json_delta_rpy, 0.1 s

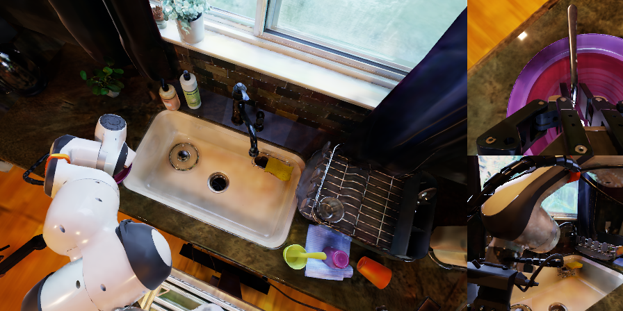R 316 617 24, -39 36 -85, 68 73 0, 17. Camera 306 55 912, 31 13 -94, 41 -91 1

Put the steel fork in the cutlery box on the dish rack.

{"arm": {"position": {"x": 0.0, "y": -0.3, "z": 0.6}, "grip": 0.00}}
